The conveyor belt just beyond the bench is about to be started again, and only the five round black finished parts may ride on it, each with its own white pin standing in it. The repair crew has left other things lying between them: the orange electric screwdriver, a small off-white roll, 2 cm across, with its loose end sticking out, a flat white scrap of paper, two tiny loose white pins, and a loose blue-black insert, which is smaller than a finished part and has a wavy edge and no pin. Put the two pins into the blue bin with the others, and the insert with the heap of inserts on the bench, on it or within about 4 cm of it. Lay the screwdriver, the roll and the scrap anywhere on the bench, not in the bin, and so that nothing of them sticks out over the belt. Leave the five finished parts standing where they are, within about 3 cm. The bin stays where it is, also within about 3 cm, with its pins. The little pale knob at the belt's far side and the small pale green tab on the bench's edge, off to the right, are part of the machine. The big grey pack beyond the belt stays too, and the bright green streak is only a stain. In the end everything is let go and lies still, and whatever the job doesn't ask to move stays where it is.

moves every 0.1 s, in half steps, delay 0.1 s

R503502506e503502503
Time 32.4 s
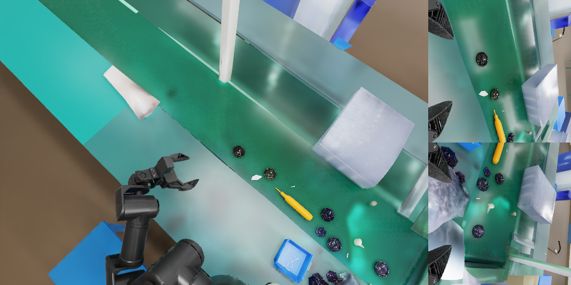C570 R644752164529558576593501464093e545734107 L483752313575558533541499409093e432734211

R506510522504498504500e514508508
R515522548509496505500e529516516
R520532574512494508500e542524526
R521540600513492512500e556528537
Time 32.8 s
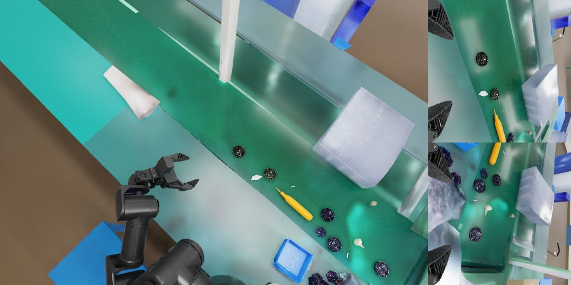C570 R646755170526556579594505465093e549735109 L483752313575558533541499409093e432734211

R521544623513488515500e568530545
R518548641510484515500e578528552
R511552654505482515500e583522557
R501554661499480516500e589516563
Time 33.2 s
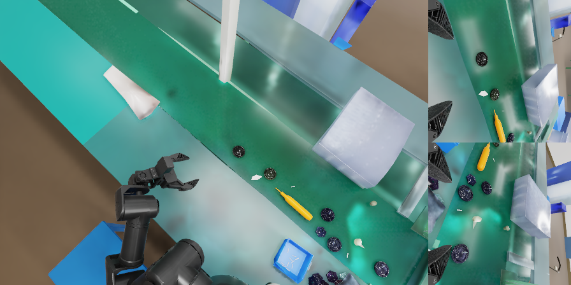C570 R650765194514552584595517474093e562740118 L483752313575558533541499409093e432734211

R496554661493478513500e591508567
R490556653487476507500e592500568
R488558638480476503500e591492567
R489562613475478501500e588482564
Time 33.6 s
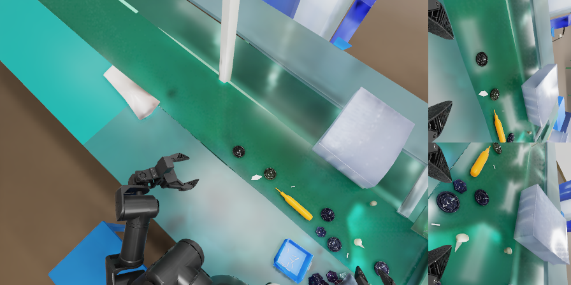C570 R649778224497559581596524486093e579742131 L483752313575558533541499409093e432734211

R498560589469482495500e582476562
R510560562466484490500e576470556
R522554538466486487500e571466551
R534550513466490484500e562464542
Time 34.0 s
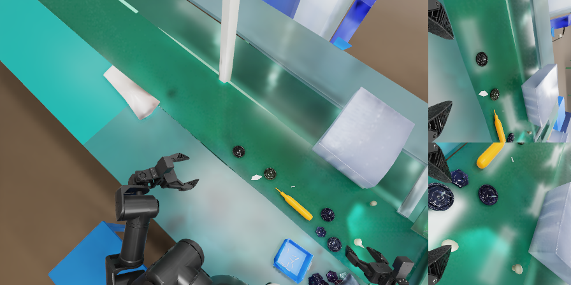C570 R649791239491575565598518493093e595737142 L483752313575558533541499409093e432734211

R544542497467494482500e553464537
R548532487470496482500e546466530
R548522482476498485500e536472523
R541512483481498488500e526478516
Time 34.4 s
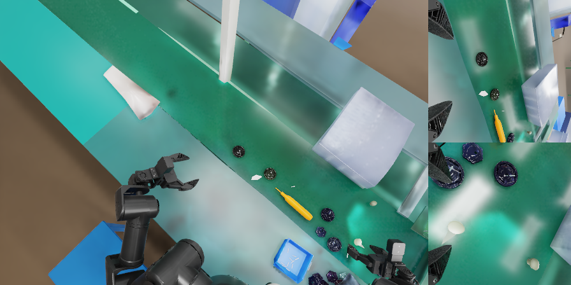C570 R657799238498589546600505494093e605731149 L483752313575558533541499409093e432734211

R527506487488500492500e516486510
R513500495e506494503
R504500498
hold
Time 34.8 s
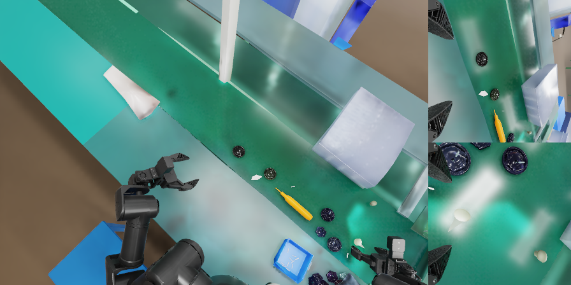C570 R662800236502591540600500494093e608728151 L483752313575558533541499409093e432734211

hold
hold
R501502501500500500460
R500504503500500500460
R499508507500500500460
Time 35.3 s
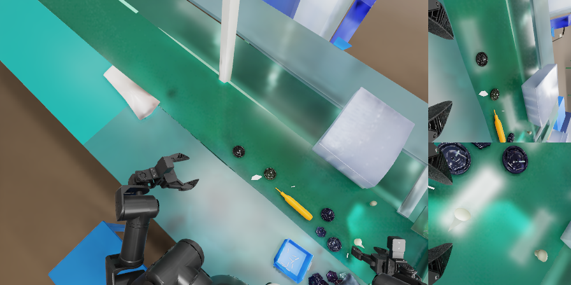C570 R662801236502592540600500494079e608728151 L483752313575558533541499409093e432734211

R500512508500498500474
R502512507500498500488
R502512504500500500495
R500510506
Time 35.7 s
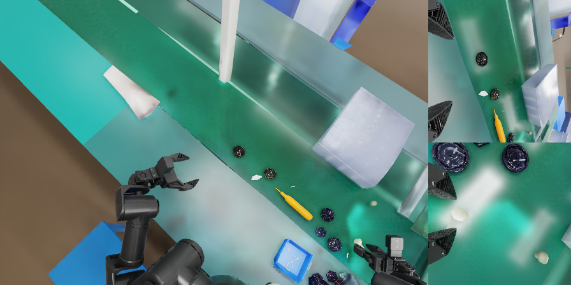C570 R662803237502592540600500495045e608728152 L483752313575558533541499409093e432734211

R499510504
R500508506
R499508504
R499506504
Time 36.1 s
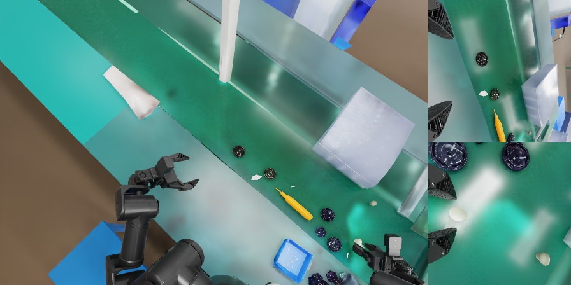C570 R662805238502592540600500494044e607729153 L483752313575558533541499409093e432734211

R499506504
R500506506
R500506506
R502508504
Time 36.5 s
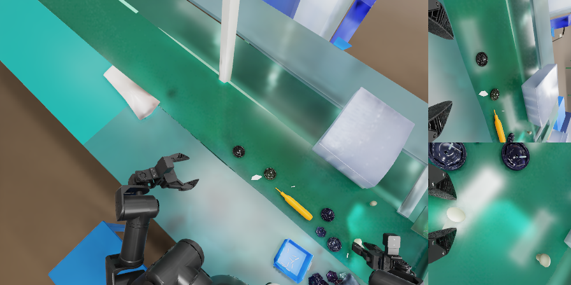C570 R662806239502592540600500494044e607729154 L483752313575558533541499409093e432734211

R500508503
R500506503
R499506504
R500506506
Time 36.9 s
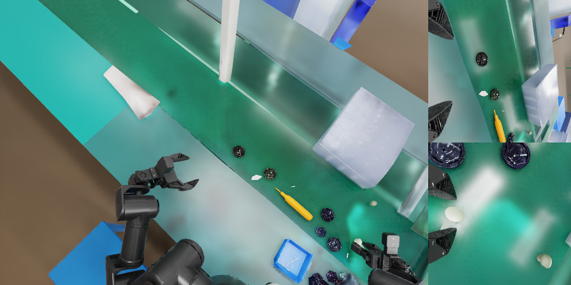C570 R662807239502592540600500494044e607729155 L483752313575558533541499409093e432734211

R499504504
hold
hold
hold
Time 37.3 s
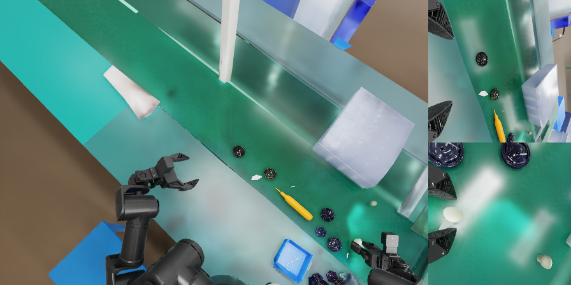C570 R662808240502592540600500494044e607729156 L483752313575558533541499409093e432734211

R500500500500500500465
R500500500500500500465
R500500500500500500473
R500500500500500500489
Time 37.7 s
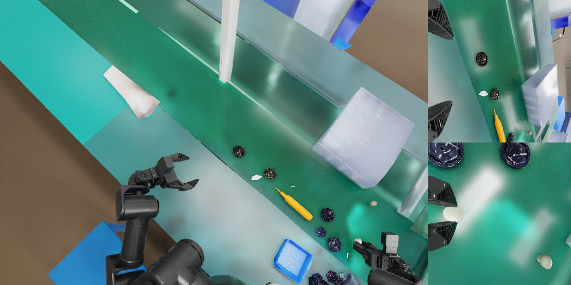C570 R662808240502592540600500494021e607729156 L483752313575558533541499409093e432734211

R500500500500500500489
R500500500500500500489
R500488500
R500476500
R501468501
R501468501
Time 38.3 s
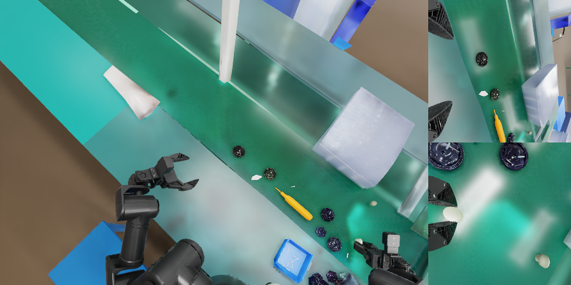C570 R662805240502592540600500494021e607728155 L483752313575558533541499409093e432734211

R501468501
R503468500
R503468500
R501480501
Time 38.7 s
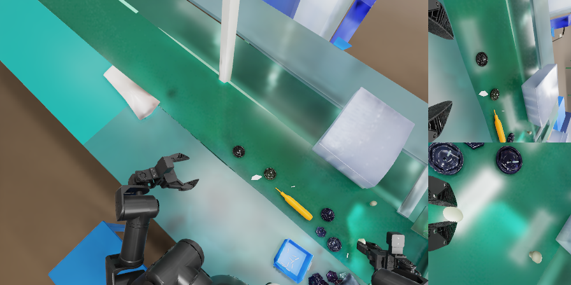C570 R662799240502592540600500494021e609727154 L483752313575558533541499409093e432734211

R501492501
hold
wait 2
R476502510500492500490e494506500
R412510540497474500490e480516509
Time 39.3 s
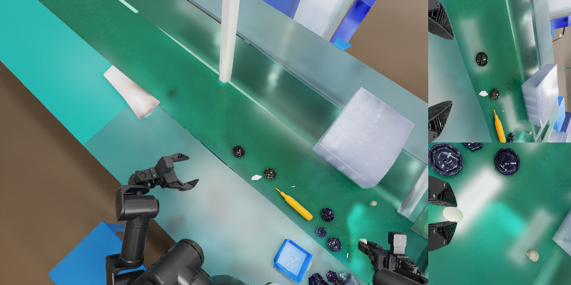C570 R662798240502592540600500494021e609727154 L483752313575558533541499409093e432734211

R321520575494450500490e461532524
R238518593494428503490e444542533
R192502586496420504490e432544534
R180482563502420504490e427542533
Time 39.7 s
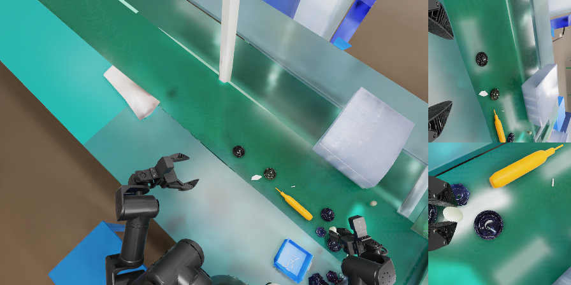C570 R624799254488593535595500532021e601733159 L483752313575558533541499409093e432734211

R200464537504428504490e430536527
R257460512506442503490e442526520
R347468501506464503490e464516512
R436488497503486503490e484506502
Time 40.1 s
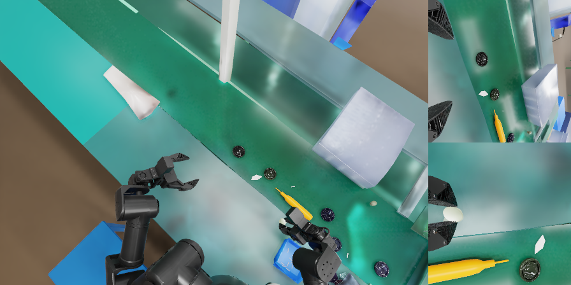C570 R572792261472592528571500571021e589739164 L483752313575558533541499409093e432734211

R487498499
hold
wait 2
R499508499
R499516499
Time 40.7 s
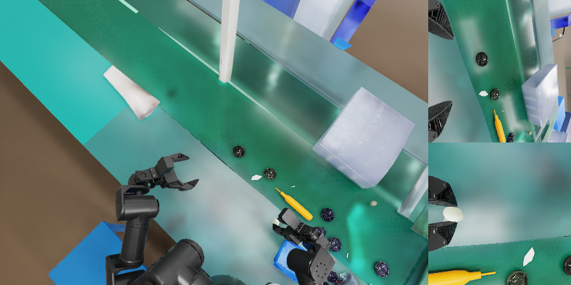C570 R567791261470591528568500573021e588740164 L483752313575558533541499409093e432734211

R500520497
R500518497
R500516500e510496501
R500516500e513494501
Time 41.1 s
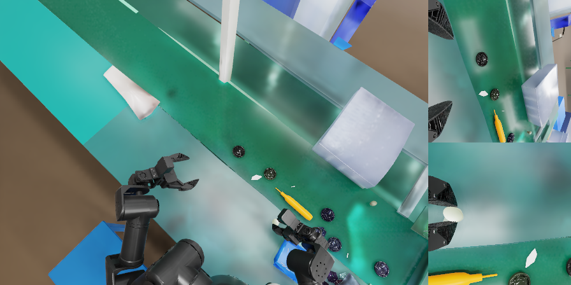C570 R567794261470591528568500573021e587740164 L483752313575558533541499409093e432734211

R504512498
R503510500
R500510500
R499512499
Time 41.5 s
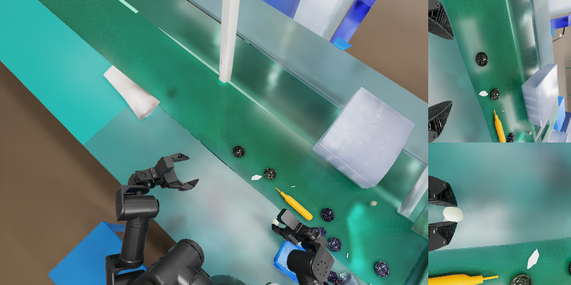C570 R567796261470591528568500573021e588740163 L483752313575558533541499409093e432734211

R499510499
R499510499
R500508500e510494501
R497510500e511494503
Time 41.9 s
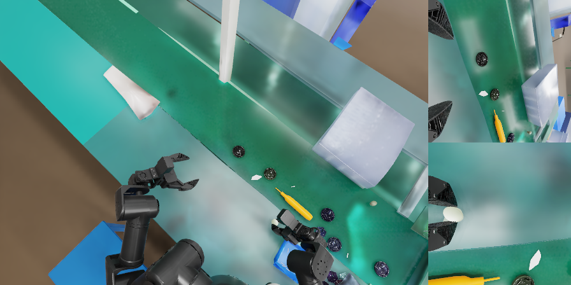C570 R567798261470591528568500573021e588740163 L483752313575558533541499409093e432734211

R504508501
R503508500
R503508500
R501508499
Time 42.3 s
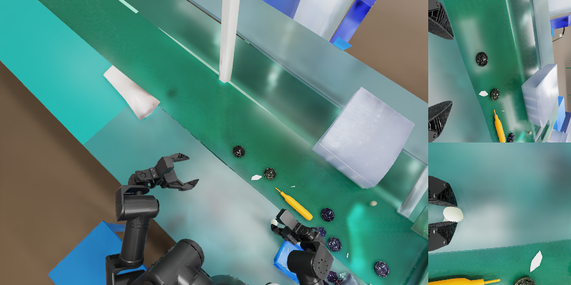C570 R567800261470591528568500573021e589739163 L483752313575558533541499409093e432734211

R500510500
R499508499
R499504499
Re509496503
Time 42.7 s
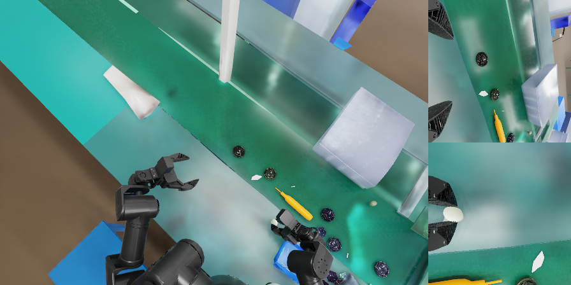C570 R567801261470591528568500573021e589739163 L483752313575558533541499409093e432734211

Re509496503
hold
hold
hold
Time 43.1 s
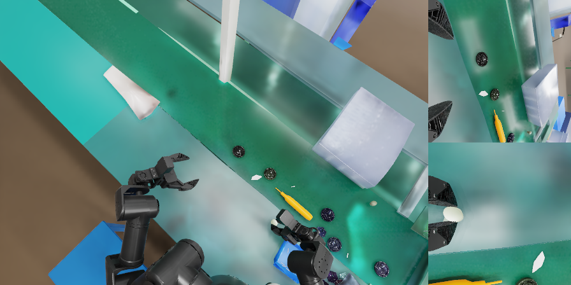C570 R567801261470591528568500573021e590739163 L483752313575558533541499409093e432734211

hold
R500500500500500500535
R500500500500500500535
R500498500500500500528
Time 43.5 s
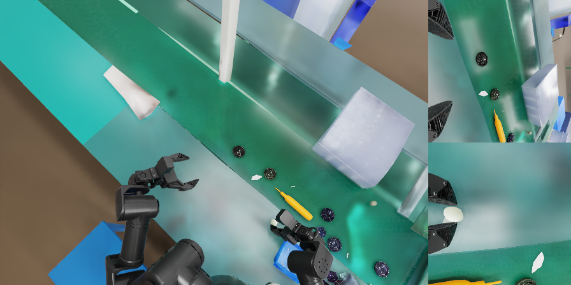C570 R567801261470591528568500573035e590739163 L483752313575558533541499409093e432734211

R500498500500500500511
R500488500
R501476499
R501468501
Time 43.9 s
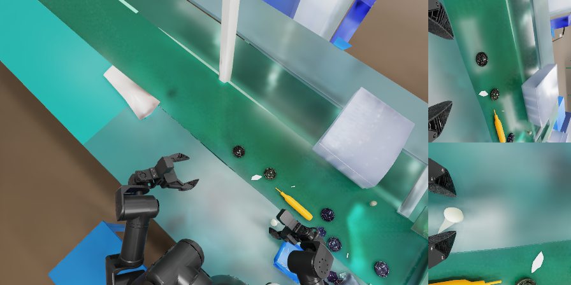C570 R567799261470591528568500573054e591738163 L483752313575558533541499409093e432734211

R501468501
R500470503e521486509
R501480501e520488508
R503490503
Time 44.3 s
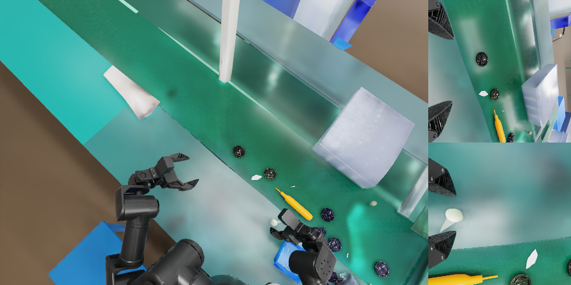C570 R567794261470591528568501573054e593737165 L483752313575558533541499409093e432734211

hold
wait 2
R520502505499506499500e499500504
R572506514496524493500e493500510
R639512519491546489500e488502519
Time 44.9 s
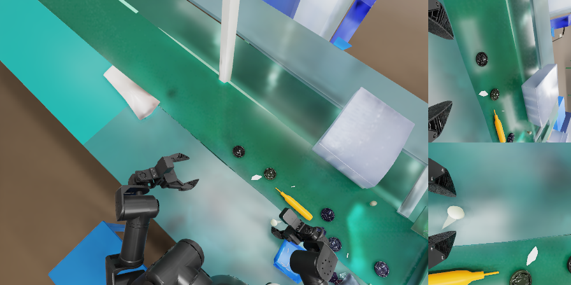C570 R571793262472592528571500570054e594736166 L483752313575558533541499409093e432734211

R678520507487560488500e484502526
R689528481484570490500e481502529
R670536452480572495500e479502527
R636540433480566500500e479502525
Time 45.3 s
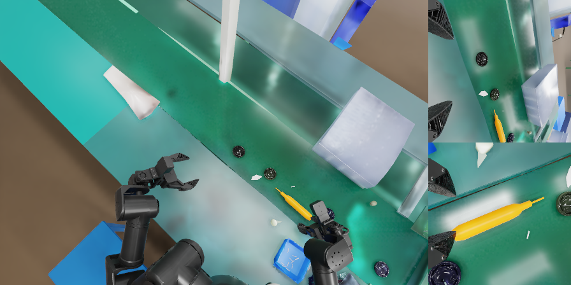C570 R606797261493596527594497534054e591736171 L483752313575558533541499409093e432734211

R592536433483552503500e482502519
R550526451487532505500e489502512
R515514478494512503500e494500506
R500506494
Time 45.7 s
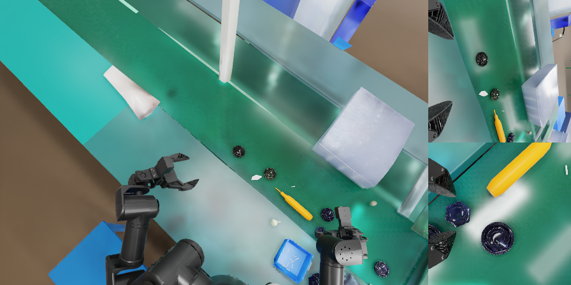C570 R623803250499598518600500504054e588736174 L483752313575558533541499409093e432734211

hold
R496502499
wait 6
R500506500
R501510501
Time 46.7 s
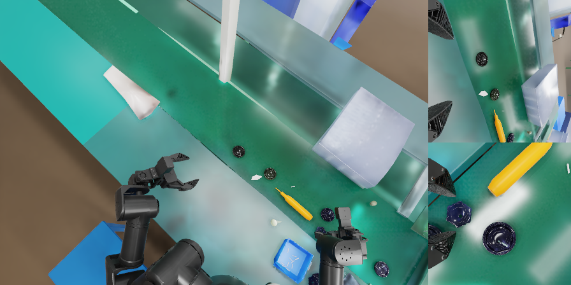C570 R623803250499598518600500504054e588737174 L483752313575558533541499409093e432734211

R500514500
R500512500
R500512500
R500510500
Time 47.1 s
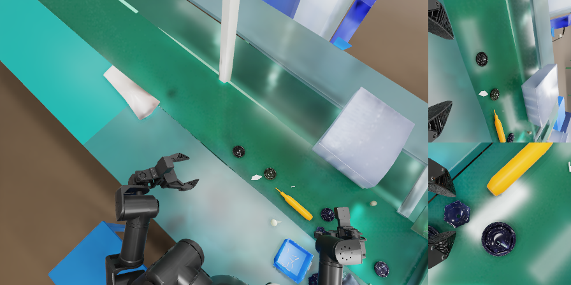C570 R623805251499598518600500504054e587737174 L483752313575558533541499409093e432734211

R500510500
R500510500
R500510500
R499510499
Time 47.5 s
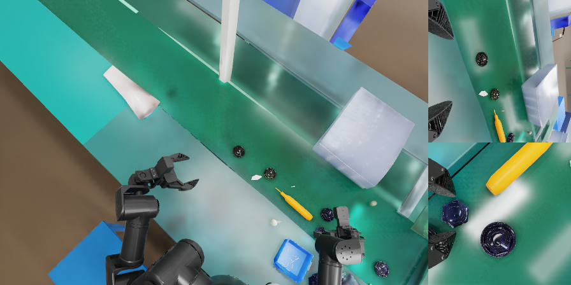C570 R623807251499598518600500504054e586737175 L483752313575558533541499409093e432734211

R500510500
R500510500e508496500
R500508500e510496498
R504504501
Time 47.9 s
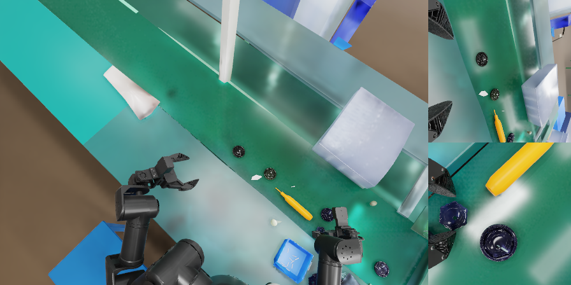C570 R622809251499598518600501504054e586737175 L483752313575558533541499409093e432734211

R504504504
R501506501
R501504501
hold
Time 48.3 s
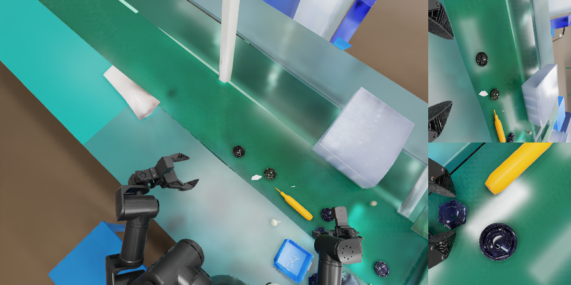C570 R623810251499598518600500504054e586737175 L483752313575558533541499409093e432734211

hold
hold
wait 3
R501500499500500500474
R501500499500500500473
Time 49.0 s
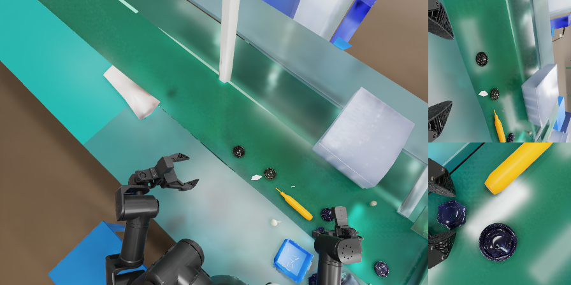C570 R623810251499598518600500504052e586737175 L483752313575558533541499409093e432734211

R499502499500500500479
R500502497500500500485
R500502497500500500485
R498502496499500501485
R498490496
R500478497
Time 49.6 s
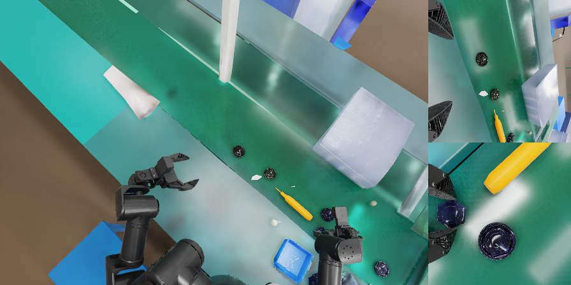C570 R623809252499598518600500504044e586737175 L483752313575558533541499409093e432734211

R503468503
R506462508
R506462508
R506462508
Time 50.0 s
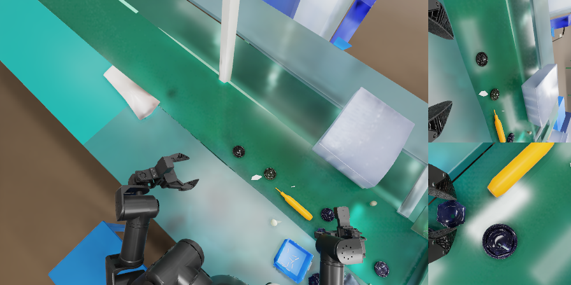C570 R622805250498599517600502503044e589736174 L483752313575558533541499409093e432734211

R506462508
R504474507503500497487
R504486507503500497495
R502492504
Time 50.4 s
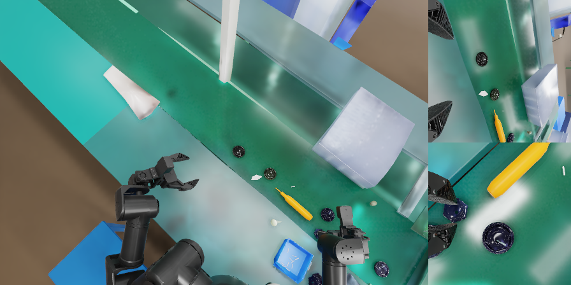C570 R622800251498598517600501503029e591735174 L483752313575558533541499409093e432734211

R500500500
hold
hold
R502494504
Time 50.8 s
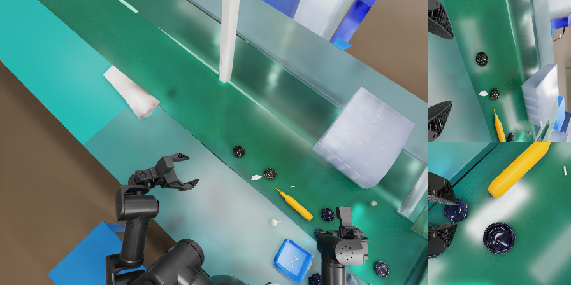C570 R622801250499598517600501503028e591735174 L483752313575558533541499409093e432734211

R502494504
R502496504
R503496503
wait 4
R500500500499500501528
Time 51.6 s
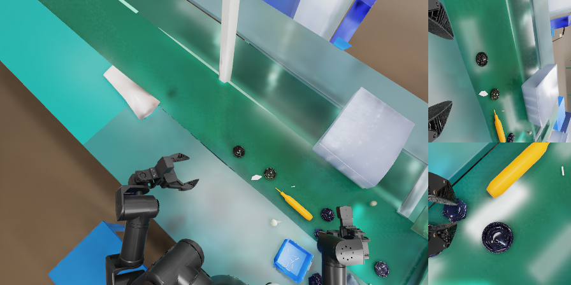C570 R622800251499598518600500503028e591735174 L483752313575558533541499409093e432734211

R500500500499500501528
R500500500500500500521
R497500500500500500508
hold
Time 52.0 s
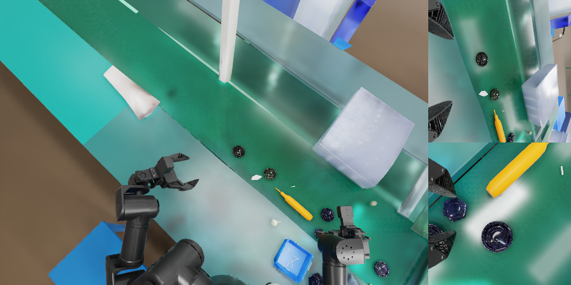C570 R623800251499598518600501503054e592735174 L483752313575558533541499409093e432734211

hold
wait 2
R501500499e500500500
R504500501500494497500e501500499
R511498505500488494500e506498497
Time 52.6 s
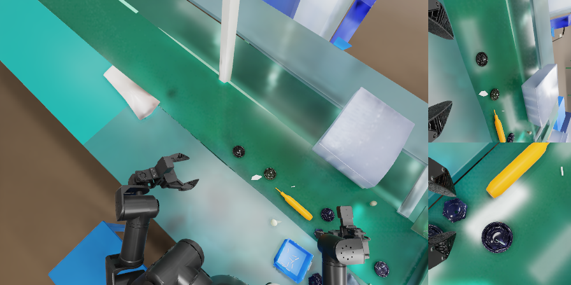C570 R623800251499598518600500504055e592735174 L483752313575558533541499409093e432734211

R519494509500482492500e510498496
R523490514500476489500e511496494
R529486516500472483500e514494494
R529486519500468480500e517494491
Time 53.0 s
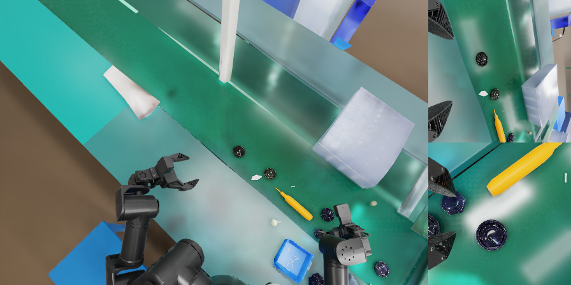C570 R626799253503598517598494519055e593734173 L483752313575558533541499409093e432734211

R527484523500462480500e517492491
R528484526498458482500e518492490
R528482526497456480500e521490490
R523482525497454477500e522490488
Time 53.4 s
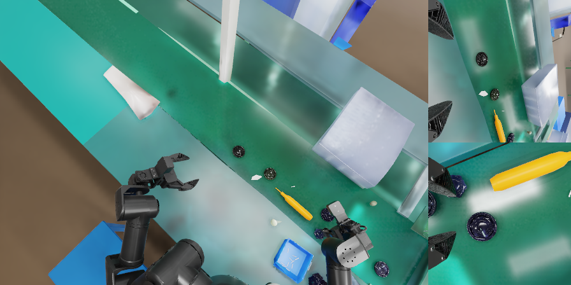C570 R631796257511598518587482546055e596733171 L483752313575558533541499409093e432734211

R519484524497450477500e522490485
R510486524495448479500e521490484
R508488521495448479500e522488485
R502490518492446479500e522488485
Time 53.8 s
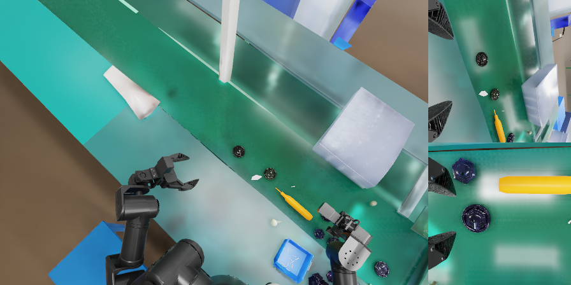C570 R633794262518596520561473575055e601731168 L483752313575558533541499409093e432734211

R496494513491444480500e522486485
R490498510491444480500e522486485
R487502502490446482500e522486482
R483506495490448485500e521486484
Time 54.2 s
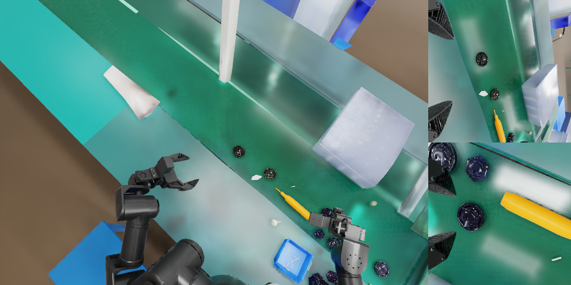C570 R631794264522595522522473594055e605729165 L483752313575558533541499409093e432734211

R483508489488448486500e521486484
R480510481487450488500e519486485
R480510478487452488500e518486484
R481512474487454490500e517488485
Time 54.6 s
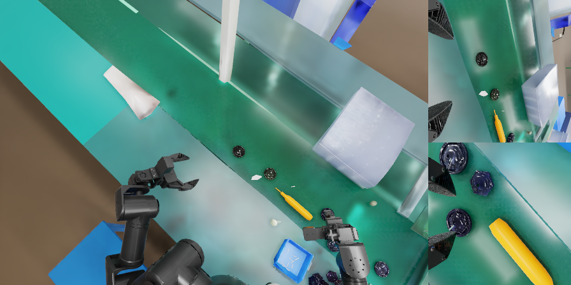C570 R626797261523595522483482597055e609726162 L483752313575558533541499409093e432734211

R482514469487458493500e515488487
R486514468487462493500e515488487
R486512468489466495500e514488488
R488510469491470495500e511490488
